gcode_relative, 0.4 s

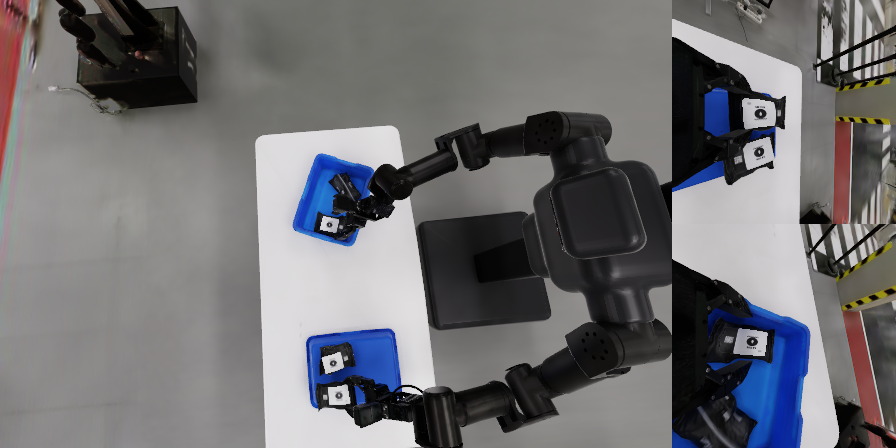R 548 -181 56, 60 0 -80, -13 -99 -10, 81. L 552 379 140, 64 0 -77, 1 -100 0, 66. Camera 559 103 1282, -2 -23 -97, -100 8 0

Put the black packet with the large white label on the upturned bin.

T1 G91 G1 X2.1 Y-2.9 Z-12.4 A0.4 B0.7 C0.0 S80.1
T2 G91 G1 X-0.2 Y-0.1 Z-8.9 A0.0 B0.0 C0.0 S24.8
